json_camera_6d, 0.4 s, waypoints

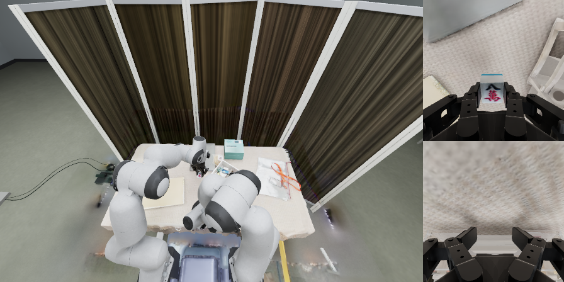R 17 457 1112, 42 12 90, -78 -46 43, 55. L -85 243 1183, -3 79 61, 92 27 -30, 30. Camera 1147, 0 -68 -74
{"right": {"position": [0.017, 0.457, 1.112], "rotation": [-0.469, 0.878, 0.097, -0.778, -0.463, 0.426], "gripper": 0.055}, "left": {"position": [-0.085, 0.243, 1.183], "rotation": [0.396, -0.553, 0.733, 0.918, 0.266, -0.295], "gripper": 0.030}}

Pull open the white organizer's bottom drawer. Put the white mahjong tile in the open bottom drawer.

{"right": {"position": [0.008, 0.465, 1.097], "rotation": [-0.463, 0.881, 0.096, -0.783, -0.457, 0.422], "gripper": 0.056}, "left": {"position": [-0.141, 0.263, 1.132], "rotation": [0.886, -0.269, 0.378, 0.456, 0.655, -0.603], "gripper": 0.000}}
